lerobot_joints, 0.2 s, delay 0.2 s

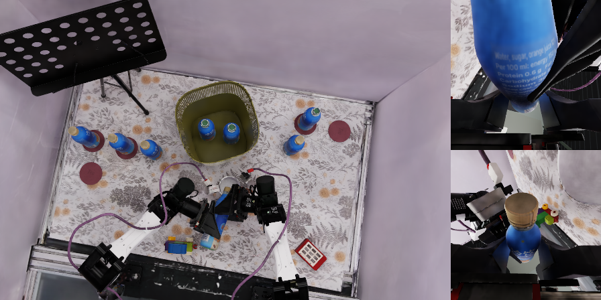R joints 18 101 68 -29 -61 47, 279 -41 170, -7 90 -44, -24 -44 -87, 53. L joints -35 102 62 -3 70 -61, 208 -42 186, -32 -92 -24, 11 -28 95, 52. Camera 300 -60 1547, 14 2 -99, 16 -99 0
{"right_j1.pos": 18.5, "right_j2.pos": 101.4, "right_j3.pos": 68.3, "right_j4.pos": -29.2, "right_j5.pos": -61.4, "right_j6.pos": 47.0, "right_grip.pos": 60, "left_j1.pos": -34.5, "left_j2.pos": 102.3, "left_j3.pos": 62.2, "left_j4.pos": -2.5, "left_j5.pos": 70.0, "left_j6.pos": -60.5, "left_grip.pos": 60}

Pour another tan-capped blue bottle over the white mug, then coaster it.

{"right_j1.pos": 24.4, "right_j2.pos": 80.8, "right_j3.pos": 55.0, "right_j4.pos": -11.5, "right_j5.pos": -36.5, "right_j6.pos": 37.9, "right_grip.pos": 15, "left_j1.pos": -36.3, "left_j2.pos": 96.1, "left_j3.pos": 54.6, "left_j4.pos": 10.4, "left_j5.pos": 61.5, "left_j6.pos": -31.9, "left_grip.pos": 14}
